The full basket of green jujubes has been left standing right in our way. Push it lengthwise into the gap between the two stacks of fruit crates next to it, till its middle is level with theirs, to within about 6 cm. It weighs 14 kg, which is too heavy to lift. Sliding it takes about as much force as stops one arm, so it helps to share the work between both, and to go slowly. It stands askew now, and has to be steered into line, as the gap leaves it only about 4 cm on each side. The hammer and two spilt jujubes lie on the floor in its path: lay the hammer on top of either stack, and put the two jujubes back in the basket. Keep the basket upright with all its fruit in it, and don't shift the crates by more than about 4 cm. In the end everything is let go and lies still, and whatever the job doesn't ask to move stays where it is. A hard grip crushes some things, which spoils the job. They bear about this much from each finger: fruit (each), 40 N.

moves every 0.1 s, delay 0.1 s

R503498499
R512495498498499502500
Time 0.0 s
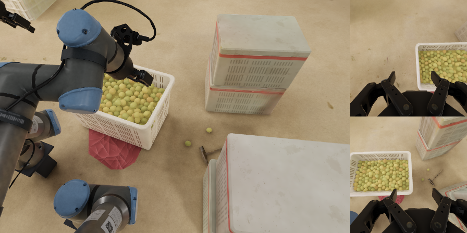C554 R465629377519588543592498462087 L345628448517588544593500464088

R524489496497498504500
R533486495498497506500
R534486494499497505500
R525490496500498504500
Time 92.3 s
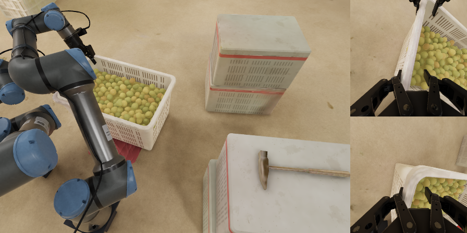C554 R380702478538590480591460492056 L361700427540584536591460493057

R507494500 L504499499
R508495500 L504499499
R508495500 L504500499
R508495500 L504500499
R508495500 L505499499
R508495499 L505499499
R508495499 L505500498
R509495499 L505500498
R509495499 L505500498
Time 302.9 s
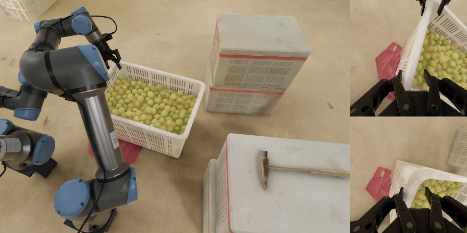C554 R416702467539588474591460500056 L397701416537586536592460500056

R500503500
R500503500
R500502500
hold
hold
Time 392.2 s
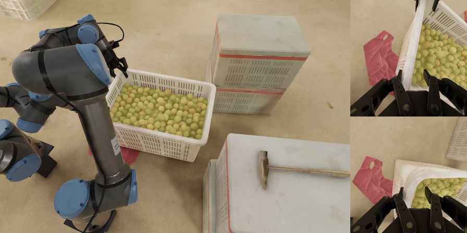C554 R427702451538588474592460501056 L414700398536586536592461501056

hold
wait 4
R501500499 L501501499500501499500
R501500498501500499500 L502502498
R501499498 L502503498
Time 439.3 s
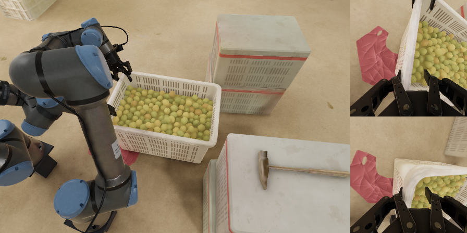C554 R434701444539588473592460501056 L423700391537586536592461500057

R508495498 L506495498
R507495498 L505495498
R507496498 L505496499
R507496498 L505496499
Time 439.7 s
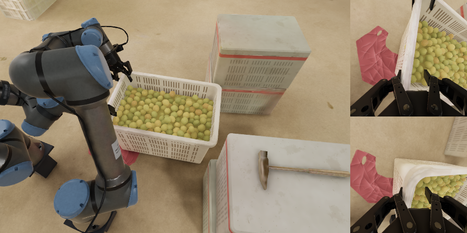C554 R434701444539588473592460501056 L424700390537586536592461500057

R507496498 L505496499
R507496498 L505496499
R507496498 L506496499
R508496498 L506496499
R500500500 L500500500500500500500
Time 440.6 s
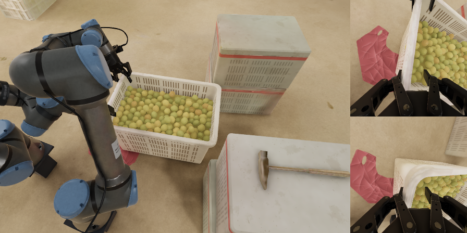C554 R433703444539588473591460501056 L423701390537586536592461500056

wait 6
R500499500 L500501499
R500499500501500499500 L501502499
R501498500 L502503498
R500497499 L502504498
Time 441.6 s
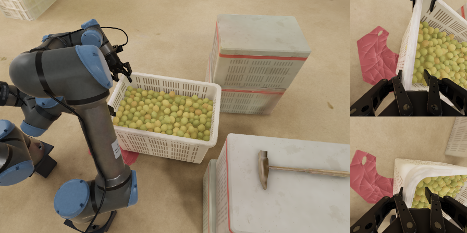C554 R434703444539588473591459501056 L423701391537586536592461500056

R501497499 L502502499
R502497499 L502500500
R503498499 L502498500
R504497499 L502498500
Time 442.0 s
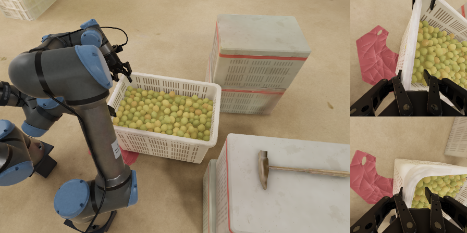C554 R434702444540588474591459500056 L423701390537586536592461500056

R505497499 L502498500
R506497499 L503497500
R506496499 L504497500
R506496499 L504496500
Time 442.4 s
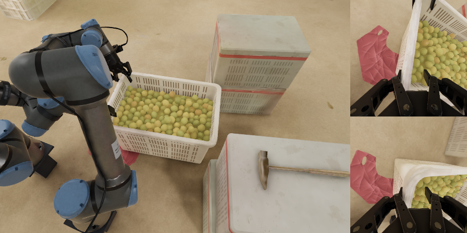C554 R434702444539588474591460501056 L423701390536586536592462501057

R507495499 L504496500
R507495499 L504495500
R507494498 L505494500
R508494498 L505494499
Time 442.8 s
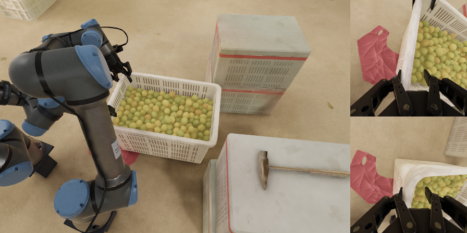C554 R434702444539588474591460501056 L423701390535586536593462501057

R508494499 L505494500
R507494499 L505494500
R508494499 L505494500
R508494499 L505494500
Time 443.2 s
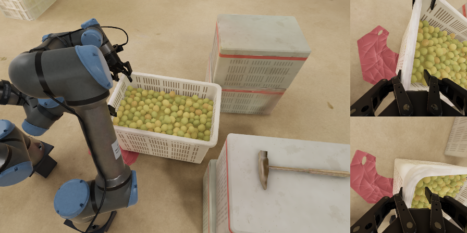C554 R434702444539588474591460501056 L424701390535587536593462501057

R508494499 L505494500
R507495498 L505495500
R507495498 L505495499
R507496498 L505496499
R507496498 L505496499
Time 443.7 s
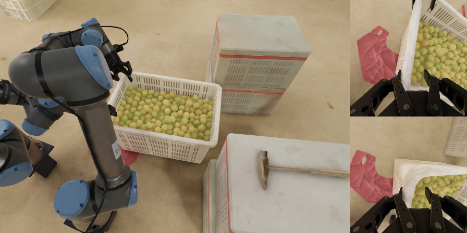C554 R434701444539588474592460501057 L424700390535586536593462501057

R507496498 L505496499
R508496498 L505496499
R508496498 L505496499
R508496499 L505496500
R508496498 L505496499
R508496498 L505496499
R508496498 L506496499
R508496498 L505496499
R508496498 L506496499
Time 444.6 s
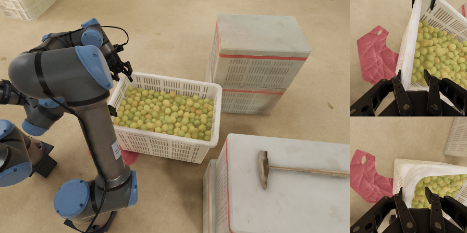C554 R435701443539588474592460501057 L425700390535586536593462501057

R508496498 L506496499
R508496498 L506496499
R500500500500500500500 L500500500500500500500
R500500500 L500500500
R497498503 L497498504
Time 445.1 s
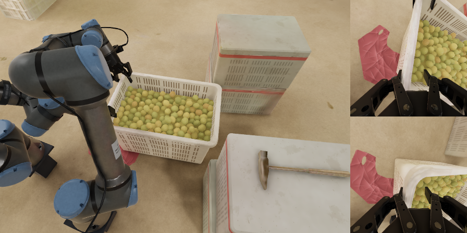C554 R434702443539588474592460500056 L424701389534587536593463501056

R497500504 L499498504
R497500503 L497500503
hold
hold
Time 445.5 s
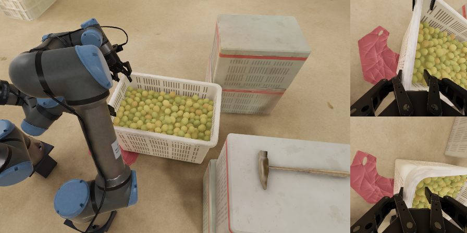C554 R433702444539588474592460500056 L423700390535586536593462501056

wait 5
R501500499 L501501500500500499500
R502500498 L502502499500501497500
R502499497 L502503499
R503498497 L501504498
R503497498 L501502499
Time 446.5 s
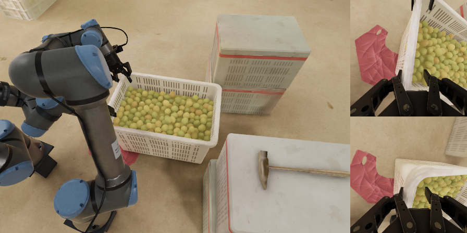C554 R433702444539588474592460501056 L423701390538585536591460500056

R504498499 L502500499
R504498499 L503497500
R505498499 L503497500
R505497499 L503497500
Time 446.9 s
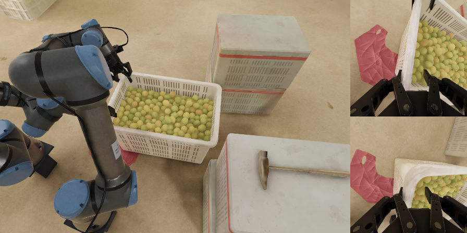C554 R434702443539588474592460501056 L424701390538586536592460500056

R506497499 L503497500
R506496499 L504497500
R507496499 L504496500
R507495499 L504495499
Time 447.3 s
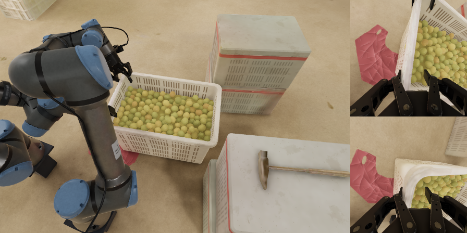C554 R434702443538588474592460501056 L424701390537586536592461500057

R507495499 L504495499
R508494499 L505494499
R508494499 L505494500
R508493499 L505494500
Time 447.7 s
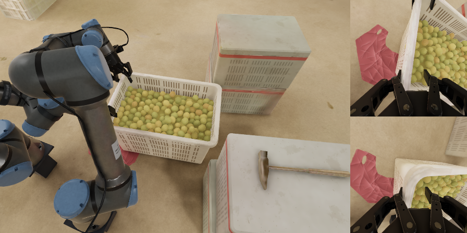C554 R434702443538588474592460501056 L424701390536586535592461500057

R508493499 L505493500
R509493499 L505493500
R509493499 L506493500
R509493499 L506494500
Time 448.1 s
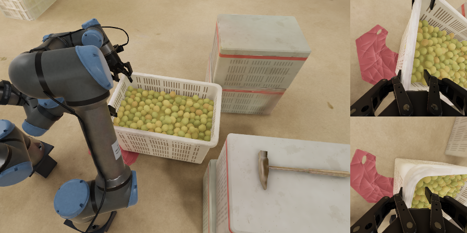C554 R434702443538589474592460501056 L424701390536586535592461500057

R508494499 L505494500
R508494499 L505494500
R508495499 L505495499
R508495498 L506495499
R508495498 L506495499
R509495498 L506495499
R500500500500500500500 L500500500500500500500
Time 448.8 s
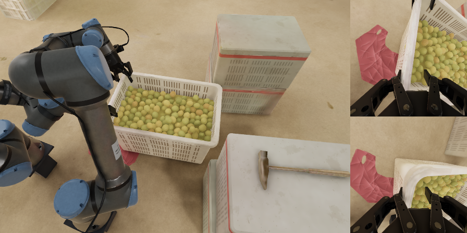C554 R434702443538588473592460501056 L424701390536586535592461500057

R500500500 L500500500
R499500500 L502497500
R500498500
hold
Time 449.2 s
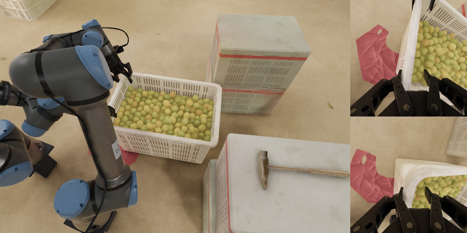C554 R434703443538588473592461501056 L424701390536586535592461500056

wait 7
R500498500500500499500 L500501500
R501496500500501498500 L500502500501500498500
R502497500 L501501500
R502497500 L502500500
R503499500 L503498500
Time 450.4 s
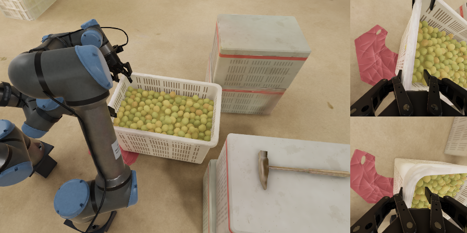C554 R434702443539588473591459500056 L424701390538585536591459500056

R504498500 L503498499
R505498500 L503497499
R506498500 L504497499
R507497500 L504496500
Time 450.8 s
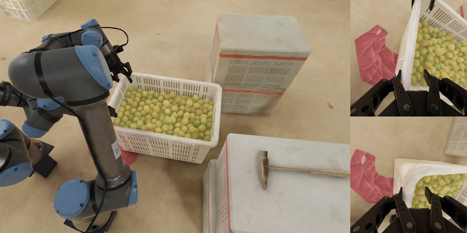C554 R434702443539588473591459500056 L424701390537585536592460500056

R507497500 L504496500
R507496500 L504495499
R507495500 L505495499
R508495500 L505494499
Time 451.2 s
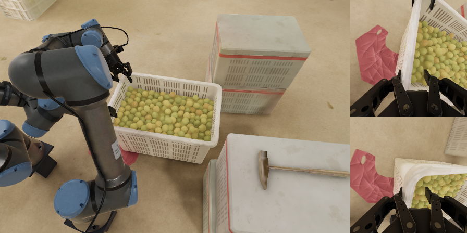C554 R434702443539588473591460500056 L424701390536586536592461501057

R508495500 L505494500
R508495500 L505494500
R508494500 L506494500
R508494500 L506493500
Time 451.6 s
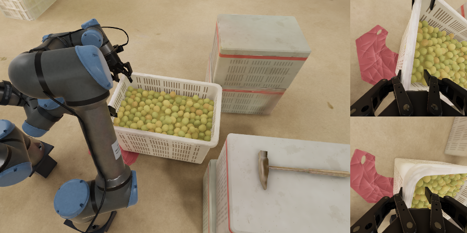C554 R434702443539588473591460500056 L425701389536586536592461501057

R509494500 L506493500
R508495499 L506494499
R508495499 L506494499
R508496499 L505495499
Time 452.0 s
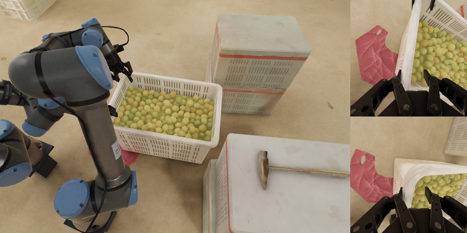C554 R435701443539588473592460500056 L425700389536586536592461501057

R508496499 L505495499
R508496499 L505495499
R508496499 L506496499
R508496499 L506496499
R508497499 L506496499
R500500500 L500500500500500500500
R500500500500500500500 L500500500
R500497502 L500496501
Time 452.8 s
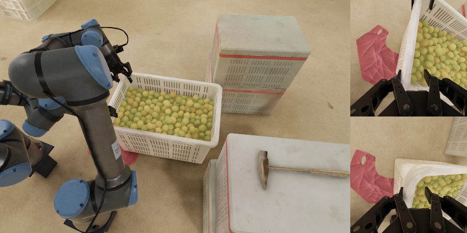C554 R434702443539588474591459500056 L425701389535586536592462501058

R495500507 L498496504
R492499510 L497498503
R493500509 L497499502
R497502502
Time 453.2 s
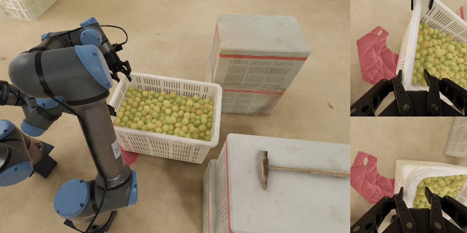C554 R433701445539588474592460500056 L424700390536586536592461500056

hold
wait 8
R501500499 L501501500500500499500
R503500498 L501502500500501498500
R504501497 L502503499
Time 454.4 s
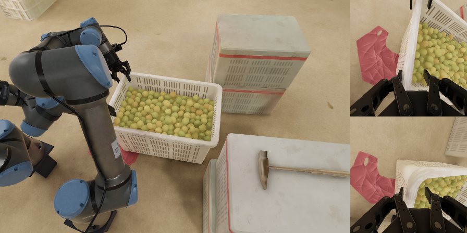C554 R432702445539588473592460500056 L424700390537585536592460500056

R504500496 L501503500
R504499496 L501503499
R504499496 L501502500
R505499497 L501503499
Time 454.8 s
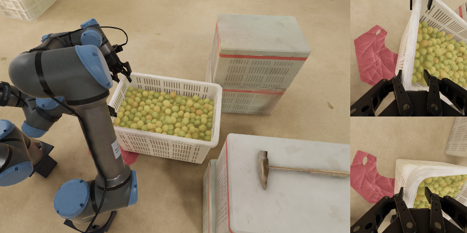C554 R433702444539588473592460500056 L424701390538585536591459500056

R505500497 L501503499
R505499498 L501501499
R504498498 L502499500
R504497499 L503498501
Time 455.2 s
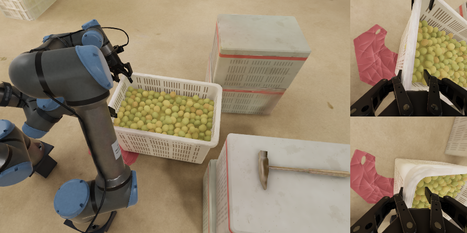C554 R434702443539588473592460500056 L424702389538585536591459500056

R504498499 L503497501
R505497499 L503497500
R506497499 L503497500
R506497499 L504496500
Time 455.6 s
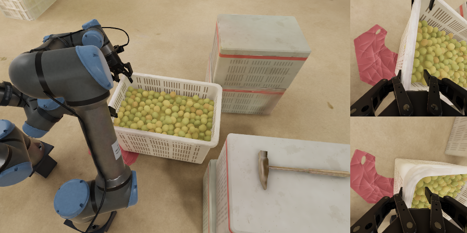C554 R435702443538588473592460500056 L425701389538585536592460500056

R506496499 L504496500
R507495499 L505495500
R507495499 L505494500
R507494499 L505494500
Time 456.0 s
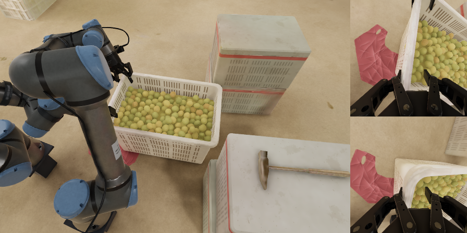C554 R435702443538588473592460500056 L425701389537586536592460500057

R507494499 L505494500
R508494499 L505494500
R508494499 L505493501
R508494499 L506493501
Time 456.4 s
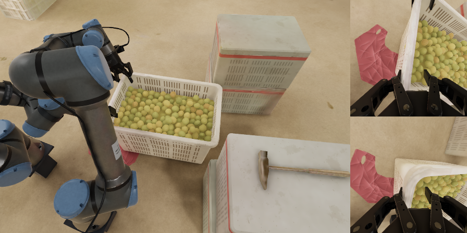C554 R435702443538588473592460500056 L425701389537586536592461500057

R508493499 L506493501
R508494499 L506493500
R508494499 L506494500
R508495499 L505494500
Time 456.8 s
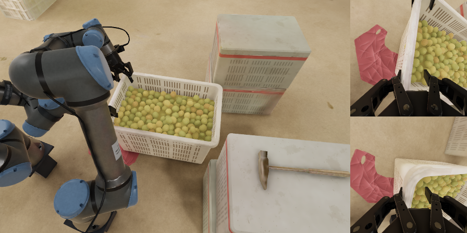C554 R435702443538589473592460500056 L425700389537586536592461500057

R507496499 L505495500
R507496499 L505495500
R507496499 L506495500
R508496499 L506495500
R508496499 L506495500
R508496498 L506495500
R508496498 L506495499
R508496498 L506495499
R508496498 L506495500
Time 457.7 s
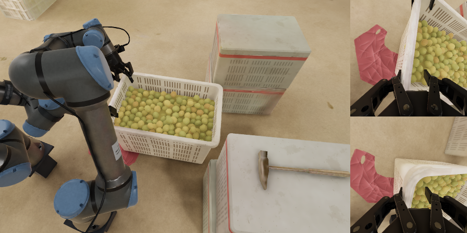C554 R436701442538589473592461500056 L426700389537586536592461500057

R508496499 L506495500
R508495499 L506495500
R508495498 L506495500
R508496498 L506495500
R508496498 L506495499
R508496498 L506495500
R508495498 L506495499
R508495499 L506495500
R508496498 L506495500
R508496499 L506495500
R508496498 L506495500
R508495498 L506495500
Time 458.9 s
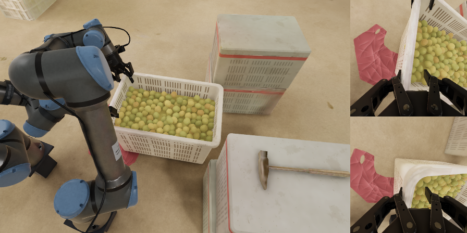C554 R436701442538589473592461500057 L427700388537586536592461500057

R500500500500500500500 L500500500500500500500
R500500500 L500500500
R497496503
R498496503 L498503499
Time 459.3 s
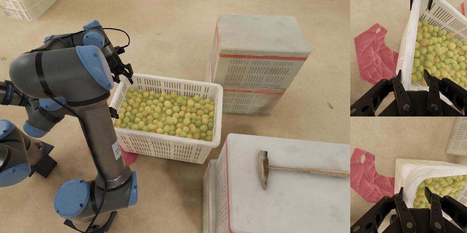C554 R435703442538588473592461500056 L426701388536586536592461500056

R497498502
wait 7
R501499499 L500499500
R502499498501500499500 L501499501500500498500
R503499497
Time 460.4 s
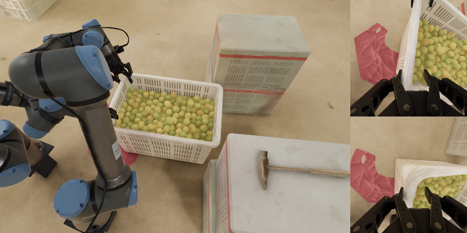C554 R435702442538588473592460500056 L426702388536586536592461500056

R503499497
R503499498 L501499500
R503499499 L502497500
R504499500 L503497500
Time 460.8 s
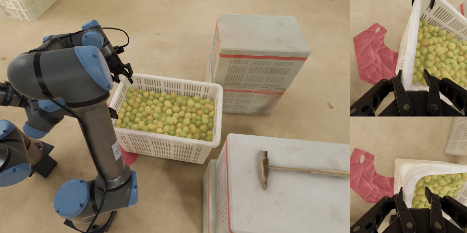C554 R435702441539588474592460500056 L426702388537586536592460500056

R505498500 L503497500
R506498500 L503497500
R507498500 L504496500
R507497500 L504496500
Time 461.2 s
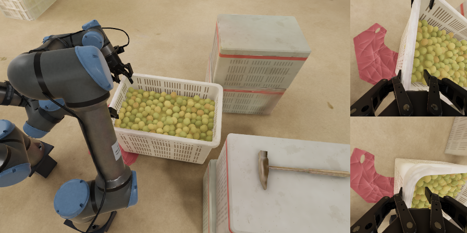C554 R435702441538589474592460500056 L426701388537586536592460501056

R507496500 L504495500
R508496499 L505495500
R508495499 L505494500
R508495499 L505494500
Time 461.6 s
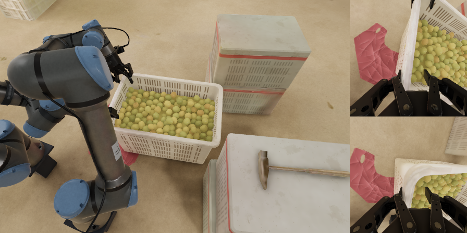C554 R435702441538589474592460500056 L426701388536586535592461501057

R508495499 L505494500
R508495499 L506493500
R508495499 L505494500
R509494499 L506493500
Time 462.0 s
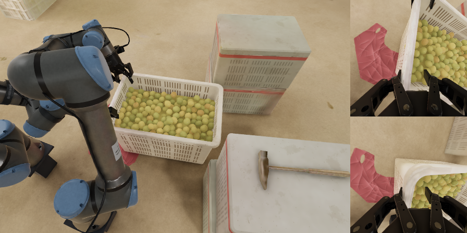C554 R436702441538589474592460500056 L427701388536586535592461501057

R509494500 L506493500
R509495500 L505494500
R508495499 L505494500
R508496499 L505495500
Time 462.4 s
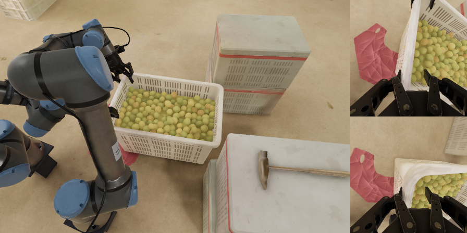C554 R436701441538589474592460500057 L427700388536586536592461501057

R508496499 L505495500
R508496499 L505495500
R508496499 L506495499
R509496499 L506495499
R509497499 L506495499
R509497499 L506495499
R509497499 L506495499
R509497499 L506495499
R509497499 L506496500
R509497499 L506495500
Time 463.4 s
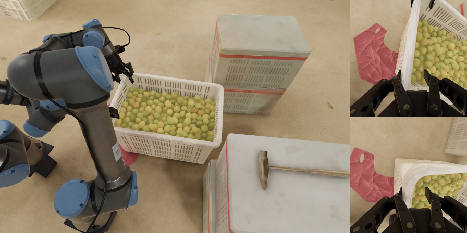C554 R436701441538589474592461500057 L428700387536586536592461501057

R509497499 L506495500
R508497499 L506495499
R509496499 L506495499
R508497499 L506496499
R508497499 L505496499
R500500500500500500500 L500500500500500500500
L500500500
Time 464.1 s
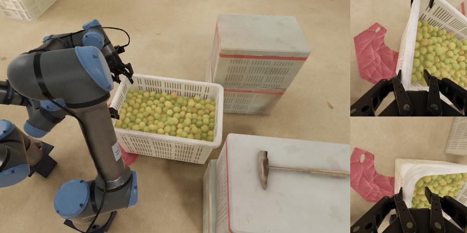C554 R436701441538589474592461500056 L427701387536587535592462501056

R497502500 L494503502
R495501503 L491502505
R495501503 L492501505
R497501503 L497500502
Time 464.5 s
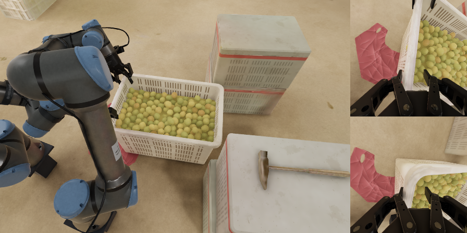C554 R435701441538589474592460500056 L426701387535587535592462501056

hold
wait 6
R501500499 L501501500501500499500
R502500498500500499500 L502501499501500497500
R503501497 L503501498
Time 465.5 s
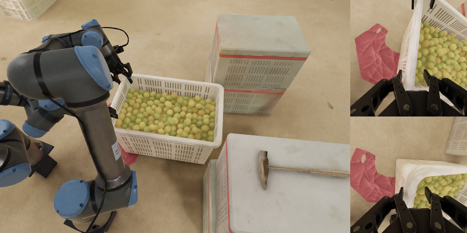C554 R435702441538589474592460500056 L425701388536586536592461501056

R504501497 L503501497
R503500498 L503501497
R504499498 L504500497
R503498498 L504498498
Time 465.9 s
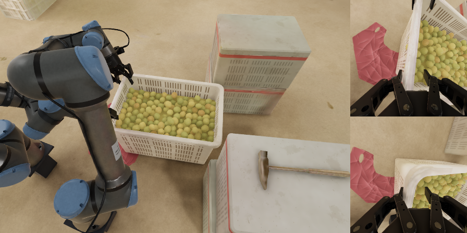C554 R436702440539588473591460500056 L426702387538585536591459501056

R504498499 L504497500
R503498499 L503497501
R504498499 L503497500
R505497499 L503497500
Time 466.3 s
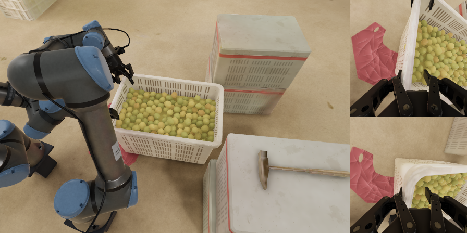C554 R436702440539588473592460500056 L427701387538585536591459501056

R506497499 L503497500
R506497499 L503497500
R506496499 L504496500
R507495499 L504496500
